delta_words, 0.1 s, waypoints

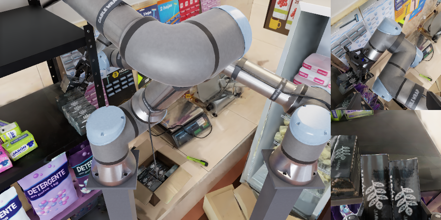R -405 711 1041, -56 69 -45, -64 -2 77, 70. L -241 341 958, 1 88 48, 100 -2 2, 87. Camera 1423, 0 64 76, 100 0 0

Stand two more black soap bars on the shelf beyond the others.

R left 10 down 1 near 10 ccw 1 tipright 1 close 41 L open 1
